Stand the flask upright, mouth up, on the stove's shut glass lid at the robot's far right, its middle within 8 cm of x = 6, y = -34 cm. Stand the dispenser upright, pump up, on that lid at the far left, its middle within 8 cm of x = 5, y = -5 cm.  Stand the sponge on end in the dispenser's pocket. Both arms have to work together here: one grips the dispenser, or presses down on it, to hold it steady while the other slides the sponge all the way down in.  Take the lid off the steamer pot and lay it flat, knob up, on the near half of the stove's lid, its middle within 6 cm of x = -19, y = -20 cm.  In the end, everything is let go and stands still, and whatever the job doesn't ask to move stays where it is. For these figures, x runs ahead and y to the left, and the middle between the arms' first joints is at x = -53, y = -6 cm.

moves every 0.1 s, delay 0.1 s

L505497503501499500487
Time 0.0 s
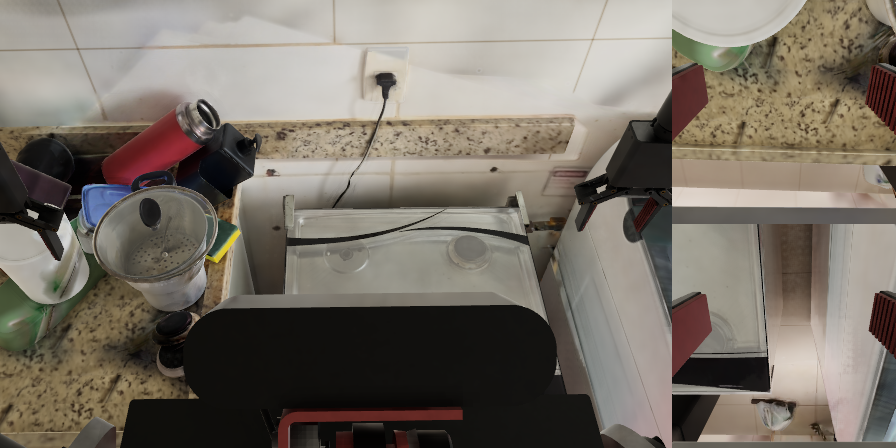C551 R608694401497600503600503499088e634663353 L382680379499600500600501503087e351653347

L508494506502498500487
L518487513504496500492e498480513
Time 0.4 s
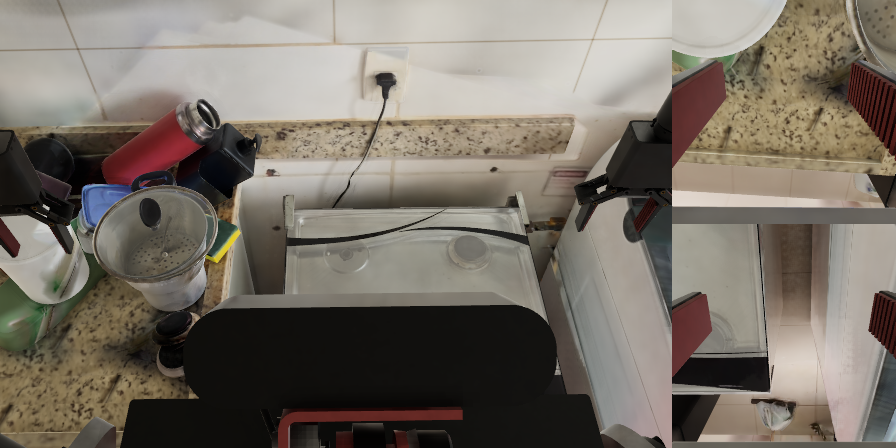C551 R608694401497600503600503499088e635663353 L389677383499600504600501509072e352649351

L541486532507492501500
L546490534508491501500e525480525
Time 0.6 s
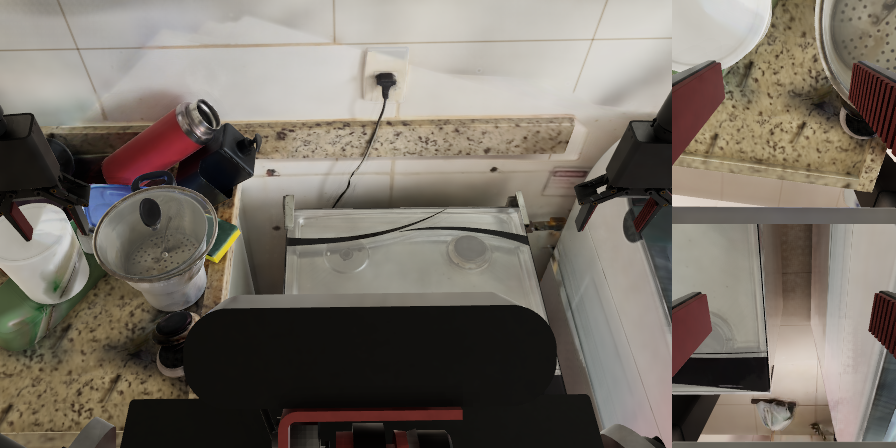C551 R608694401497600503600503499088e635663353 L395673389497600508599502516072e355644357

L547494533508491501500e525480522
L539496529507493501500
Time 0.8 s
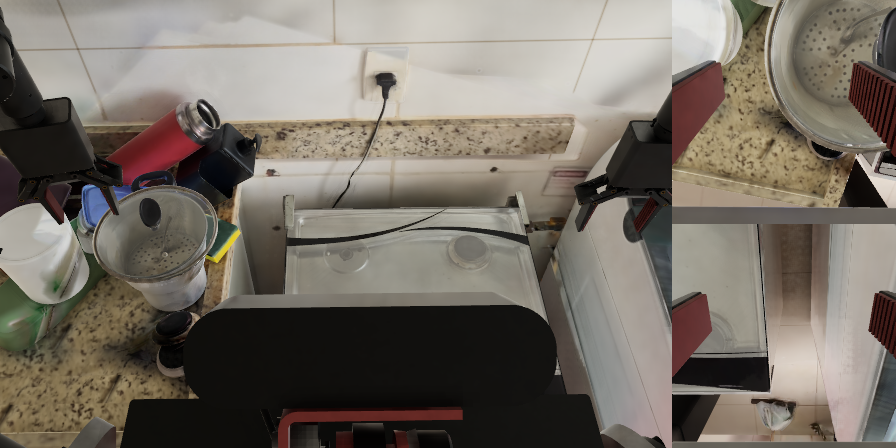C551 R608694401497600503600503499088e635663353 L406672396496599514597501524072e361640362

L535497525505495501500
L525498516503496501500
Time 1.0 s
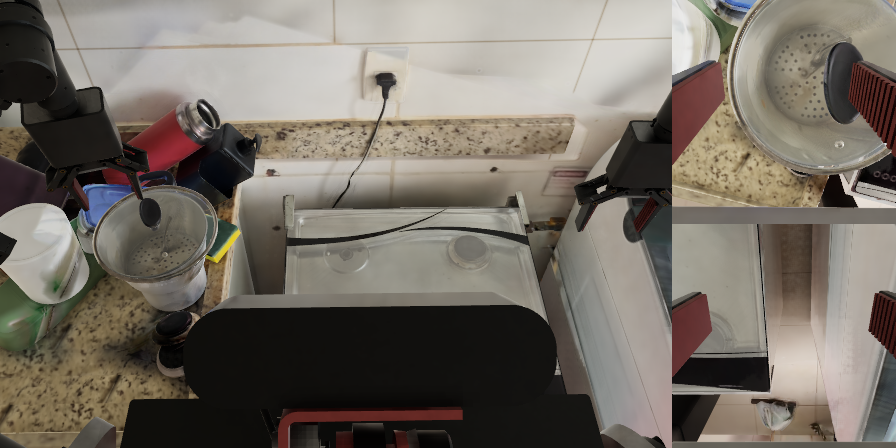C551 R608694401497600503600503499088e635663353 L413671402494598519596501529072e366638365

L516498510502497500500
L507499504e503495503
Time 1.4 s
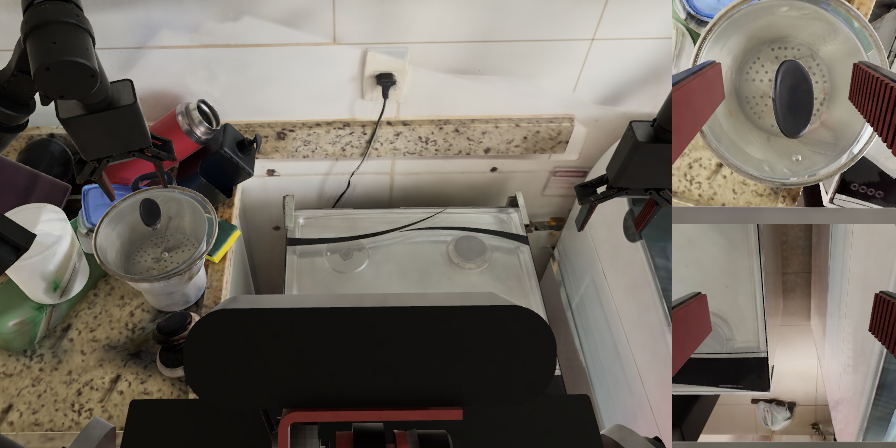C551 R608694401497600503600503499088e635663353 L420672406493598521595500532072e372636368

hold
hold
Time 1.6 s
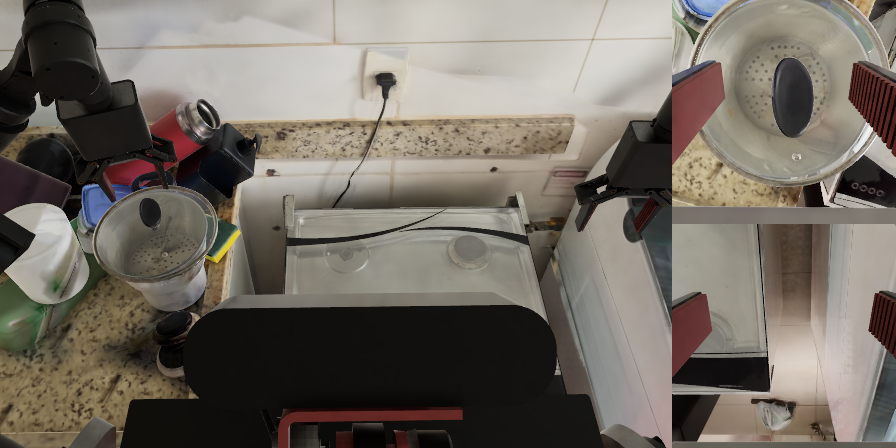C551 R608694401497600503600503499088e635663353 L420672406493598521595500532072e371636368

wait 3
L503501494500499501500
L506501488500498501500
L507508488501498500483
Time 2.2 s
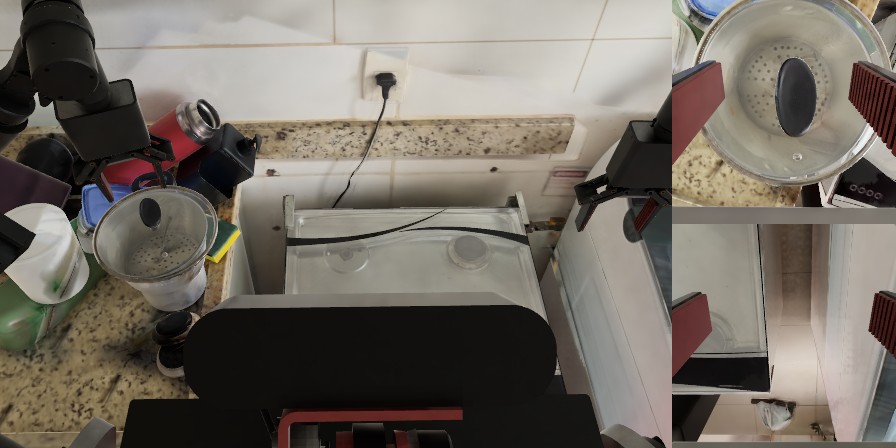C551 R608694401497600503600503499088e635663353 L420671405492597521594500534072e372636368

L507517489501499500483
L503521495500500500488
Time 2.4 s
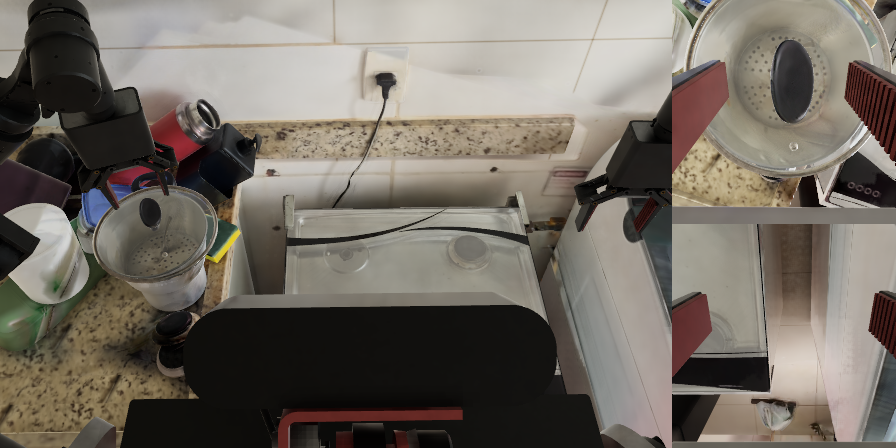C551 R608694401497600503600503499088e635663353 L421673402492597522594500535061e373638368

L499521501
L498518503
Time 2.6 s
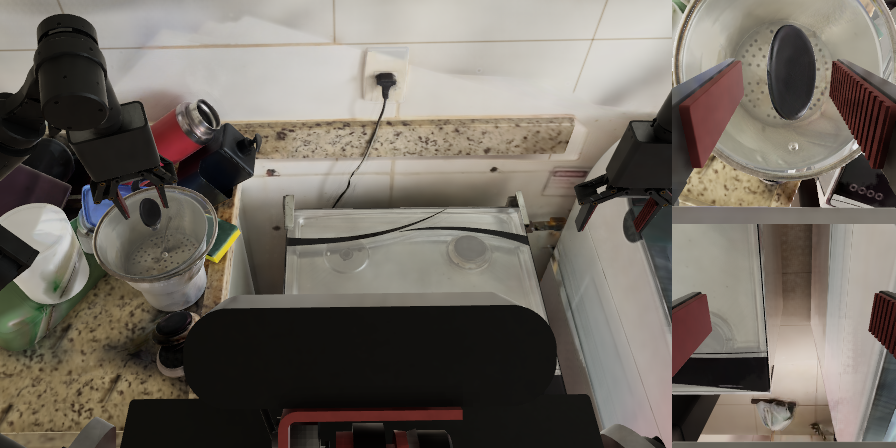C551 R608694401497600503600503499088e635663353 L422677402492597522594500535053e372641366

L498516503
L498509501499500500460
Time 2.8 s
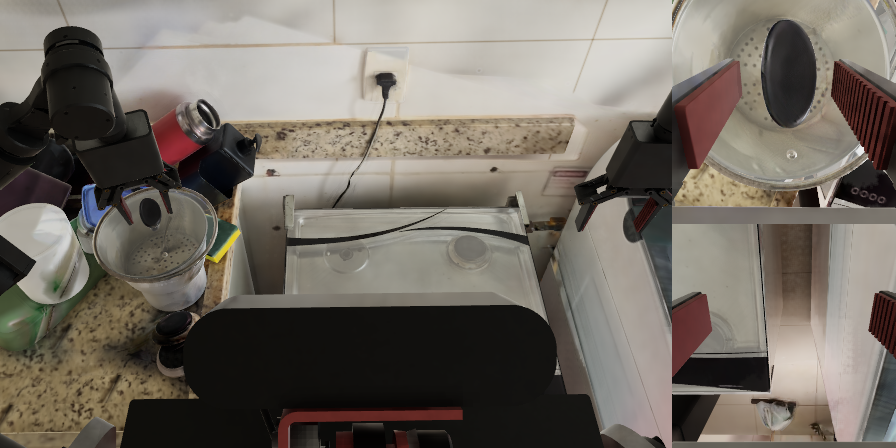C551 R608694401497600503600503499088e635663353 L422681402492597522594500535054e371642365

L499503500499499500460
L500501500500499500460
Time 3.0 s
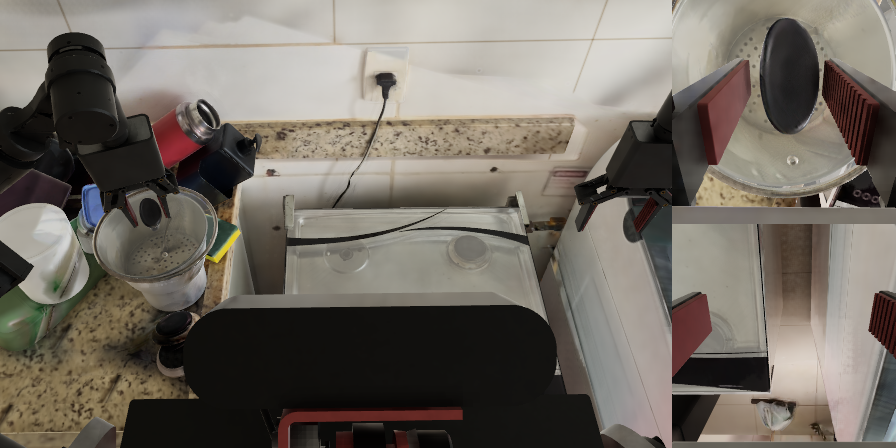C551 R608694401497600503600503499088e635663353 L422683402492597521594500535038e370643364

L500501500500500500468
L500500500500500500468
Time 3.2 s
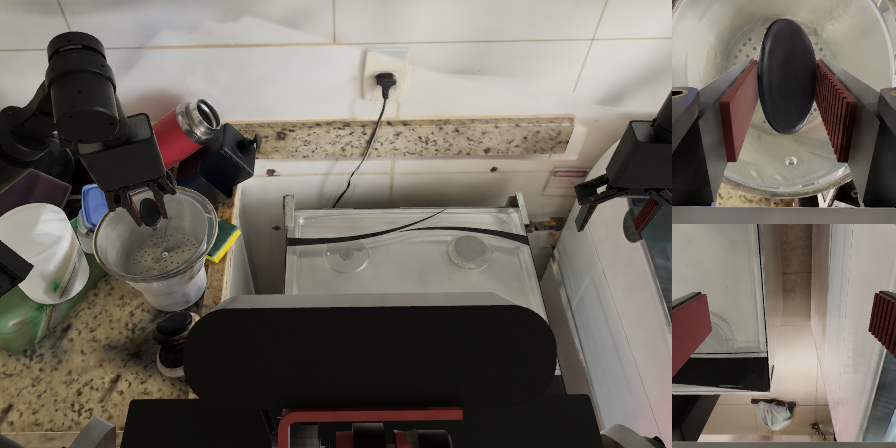C551 R608694401497600503600503499088e635663353 L422683403493597521594499535033e370643364

L500500500500500500468
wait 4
L501493500
L502487500
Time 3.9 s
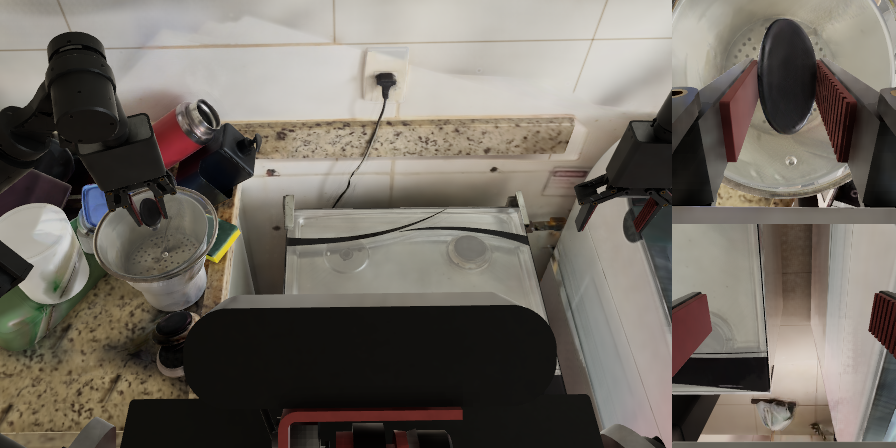C551 R608694401497600503600503499088e635663353 L422683402492597521594500535033e371643364

L510476499500502500490
L517467498500503500490
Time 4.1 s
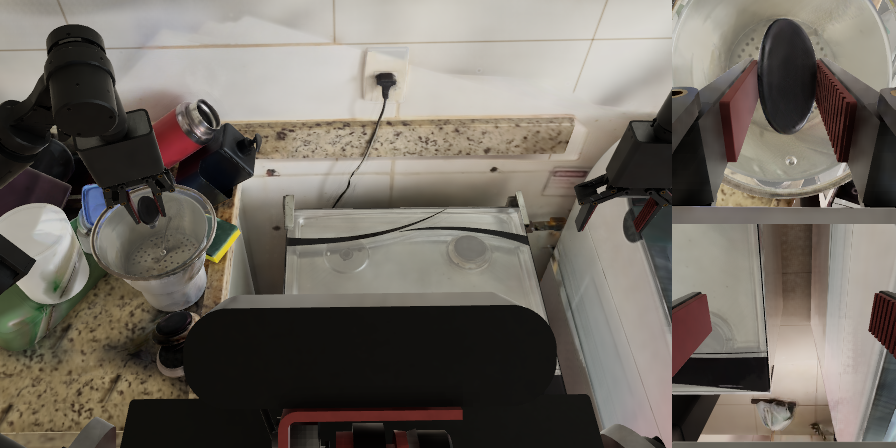C551 R608694401497600503600503499088e635663353 L422679402492598520594501535033e372641366

L536477492501509500490
L551490487501515500490
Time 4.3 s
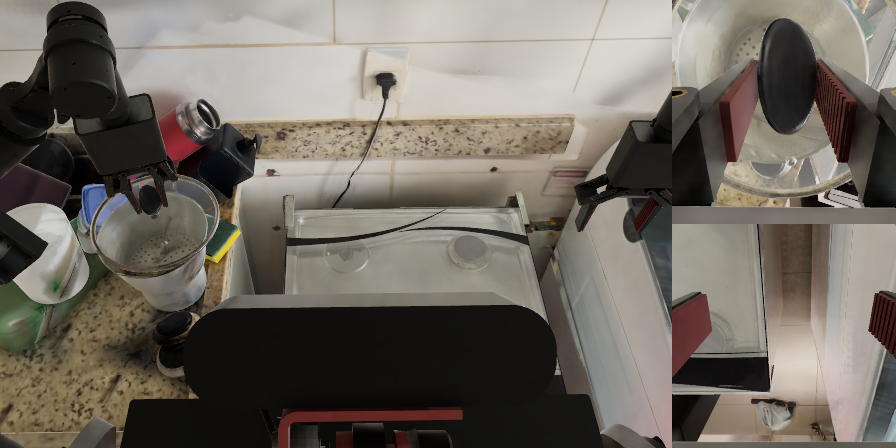C551 R608694401497600503600503499088e635663353 L427673402492597521595501532033e377638369

L556499484501518500490
L558503483501519500490
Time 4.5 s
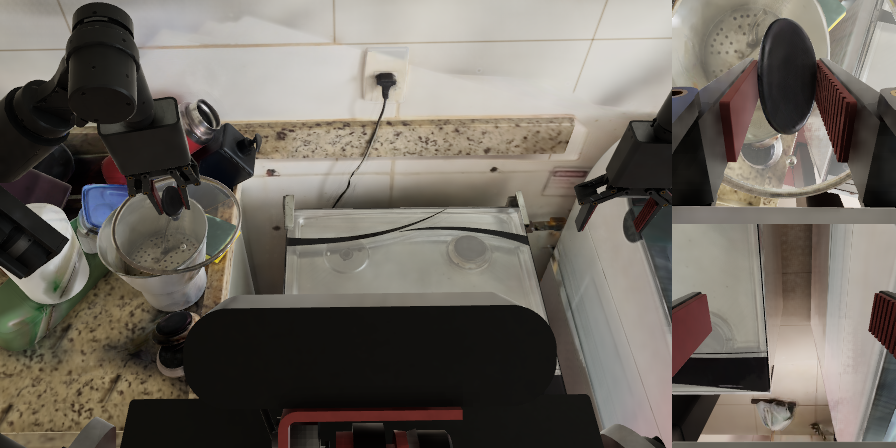C551 R608694401497600503600503499088e635663353 L437672398494597522598501521033e385637371

L558506483501518500490
L559507482500517500490
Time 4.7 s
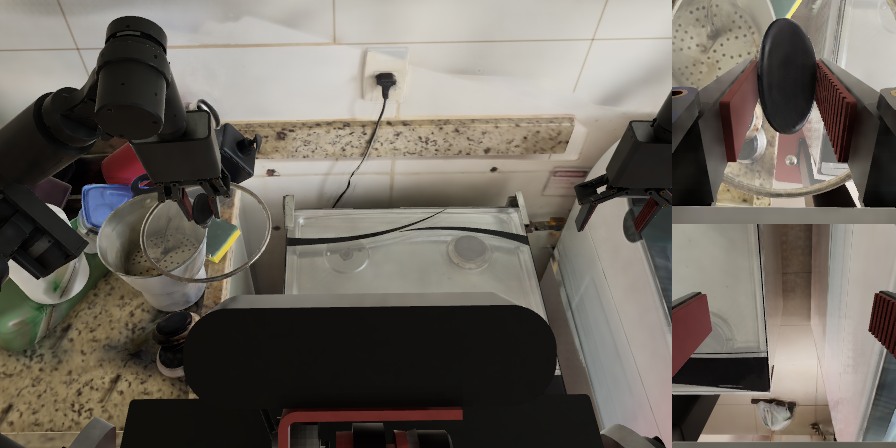C551 R608694401497600503600503499088e635663353 L449673395497597523600501507033e392636372

L558511483500517500490
L556514484501517500490
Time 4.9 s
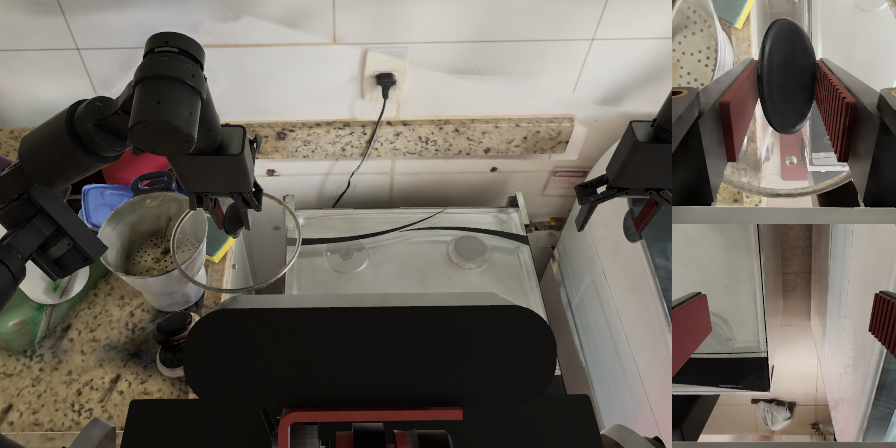C551 R608694401497600503600503499088e635663353 L461675392500597523600501494033e400636372

L555518484500516500490
L553521484500515500490
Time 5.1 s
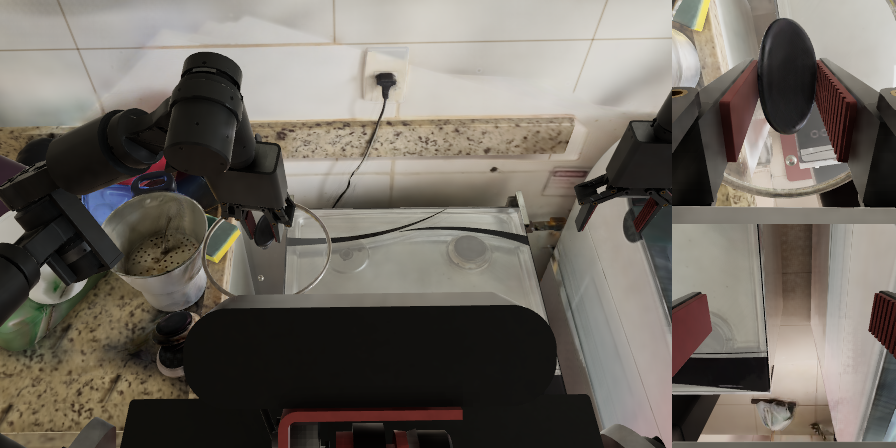C551 R608694401497600503600503499088e635663353 L473679388503597523598501482033e406636371

L551526485500513500490
L550529486500513500490
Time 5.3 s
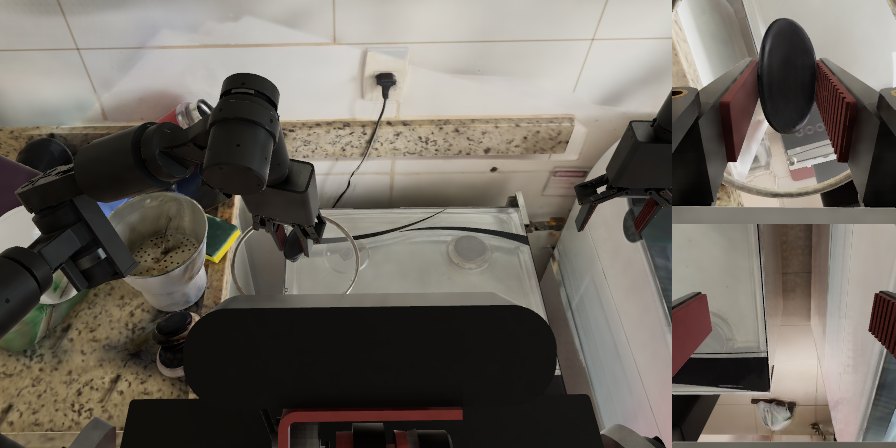C551 R608694401497600503600503499088e635663353 L484683385506597523596501471033e412637370

L550532486501513500490
L547534487501512500490
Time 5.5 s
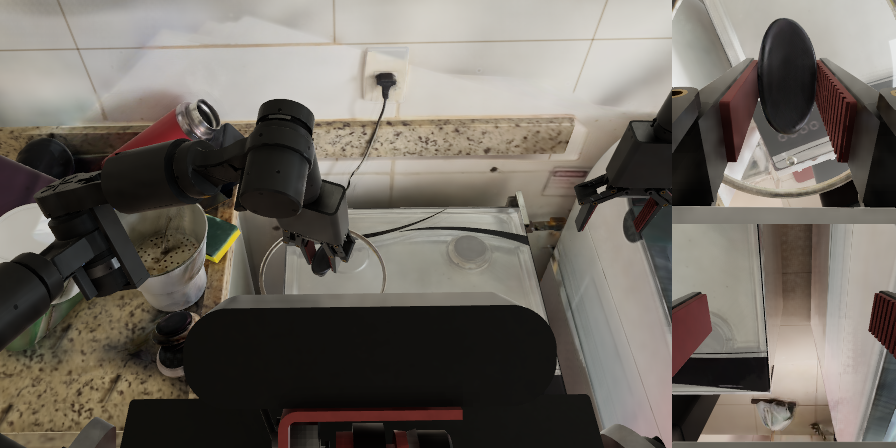C551 R608694401497600503600503499088e635663353 L495690383508597522592501462033e417638368

L546536487500511500490
L545537488500511500490
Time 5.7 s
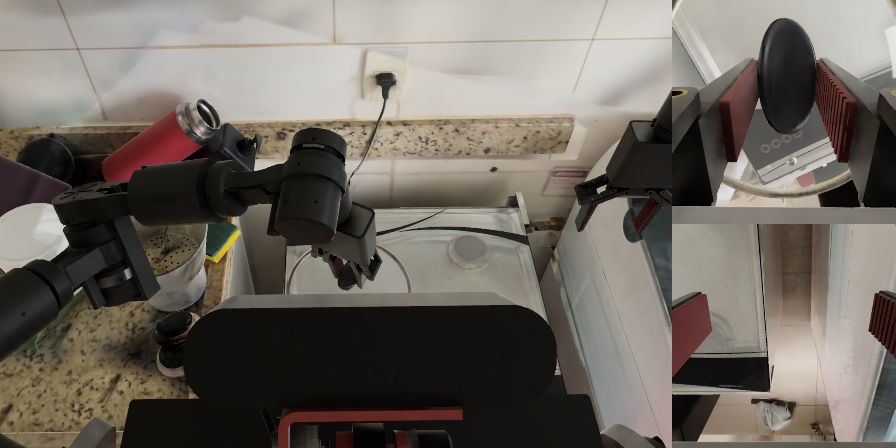C551 R608694401497600503600503499088e635663353 L505697380510597522589501453033e423640366

L545537487500511500490
L546536487500511500490
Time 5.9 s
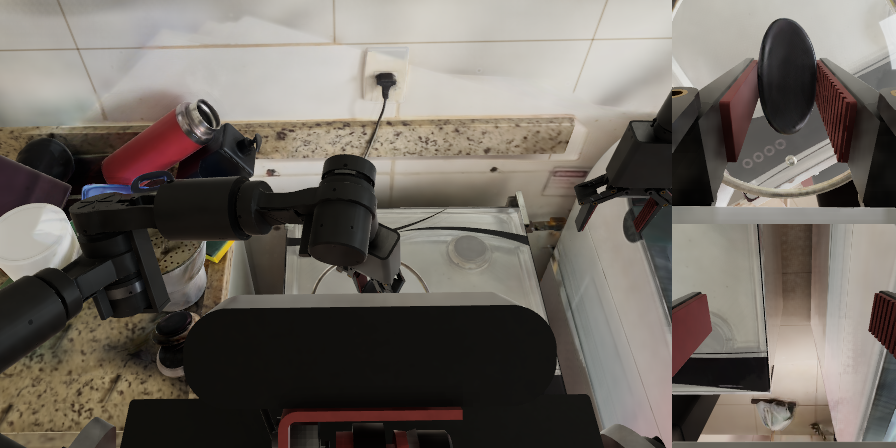C551 R608694401497600503600503499088e635663353 L514705378512597521584501446033e428641363

L542537489500510500490e525496489
L538537490500508500490e523495489
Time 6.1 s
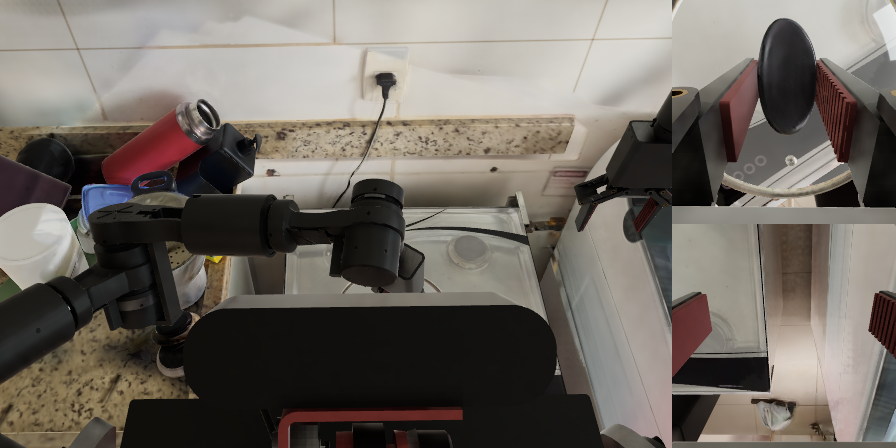C551 R608694401497600503600503499088e635663353 L524713375514597520580501440033e433642360

L525537495501505500490
L515537497500503500490
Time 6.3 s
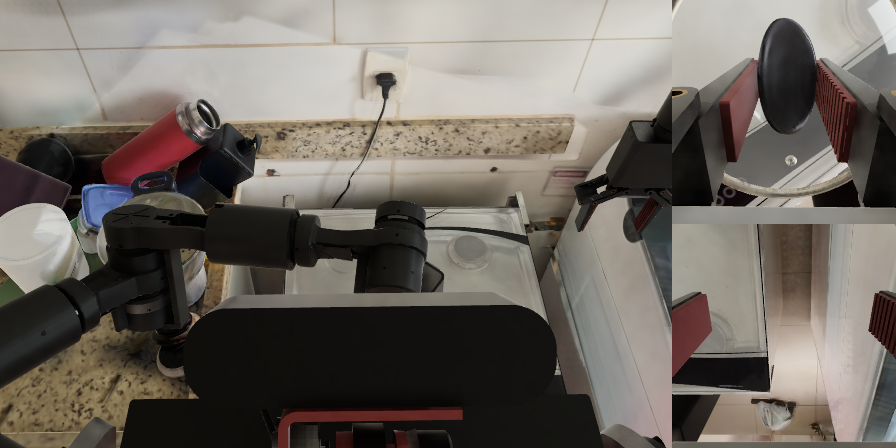C551 R608694401497600503600503499088e635663353 L531720374515597519576501435033e437641358

L508533497
L504529499e503501497
